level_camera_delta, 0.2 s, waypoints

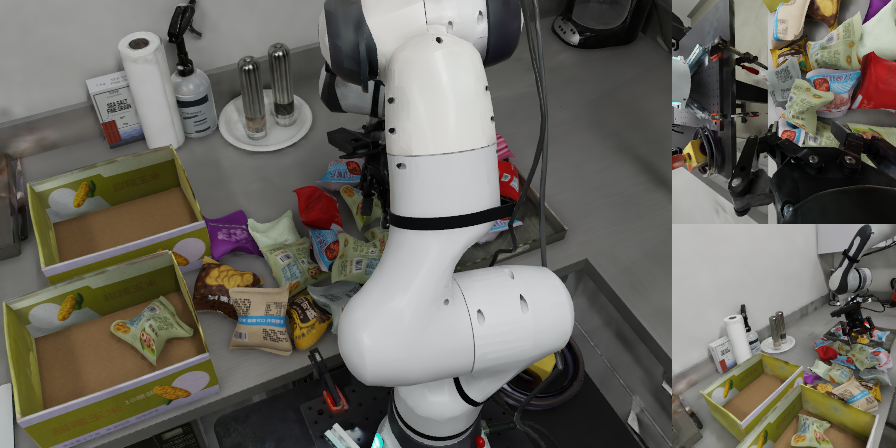R 66 984 831, -14 84 -53, -34 46 82, 88. Camera 1103, -1 76 65, 100 1 0

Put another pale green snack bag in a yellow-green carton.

R499516497503498501500
